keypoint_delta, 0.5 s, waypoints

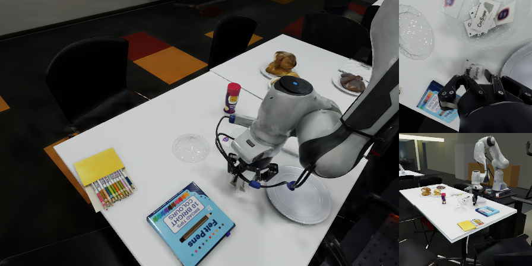R 177 582 385, -7 100 1, 98 7 -19, 53. Camera 597, 5 71 70, 100 -7 0

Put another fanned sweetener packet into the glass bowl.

R500505500503499500494499502
